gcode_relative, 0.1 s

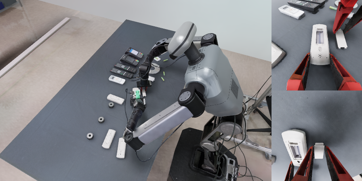R 354 -67 31, 0 0 -100, -85 -52 0, 24. L 370 26 13, 38 -67 -64, -87 -49 -1, 49. Camera 25 835 1167, 26 -59 -76, -91 -40 0

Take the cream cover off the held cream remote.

T1 G91 G1 X0.4 Y-0.1 Z-2.8 A0.0 B0.0 C0.0 S18.2
T2 G91 G1 X0.0 Y0.0 Z0.0 A0.0 B0.0 C0.0 S5.1
